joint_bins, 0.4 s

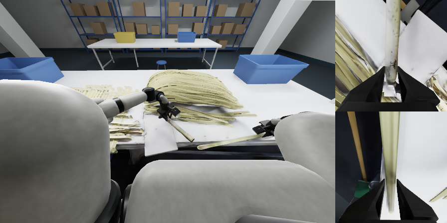R joints -9 78 -14 -75 -28 -30 -59, 396 -573 30, 2 -8 -100, 98 19 0, 28. L joints -45 36 -54 -93 -20 -5 -81, 483 57 92, -18 -19 -96, -71 71 -1, 31. Torso joints 639. Base. Camera 66 62 586, 70 0 -71, 0 -100 0

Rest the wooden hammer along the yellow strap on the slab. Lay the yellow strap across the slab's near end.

125 138 125 122 136 130 126 0 123 132 128 123 133 131 125 0 128 128 128 128
